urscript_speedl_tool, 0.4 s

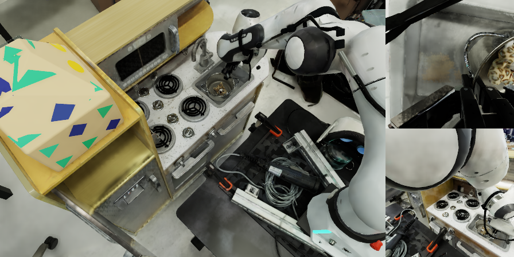R 160 980 761, -12 99 -6, -59 -12 -80, 7. Camera 976, 0 89 45, 100 0 0

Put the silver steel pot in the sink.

speedl(in_tool([0.002, -0.002, 0.024, 0.00, 0.00, 0.00]), a=5)
rq_move(255)
